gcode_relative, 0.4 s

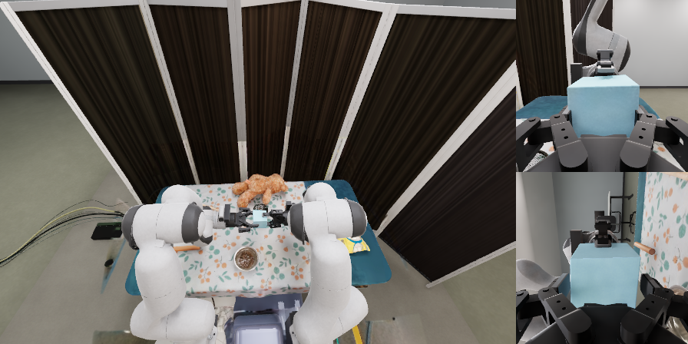R 432 -51 212, -4 100 -1, 0 -1 -100, 85. L 435 -15 214, 2 -100 0, -100 -2 1, 59. Camera -120 -7 1131, 70 -2 -71, -2 -100 1

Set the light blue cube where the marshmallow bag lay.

T1 G91 G1 X0.5 Y0.2 Z-0.2 A0.4 B-0.3 C0.0 S31.4
T2 G91 G1 X0.0 Y0.0 Z0.0 A0.2 B-0.1 C0.0 S19.2
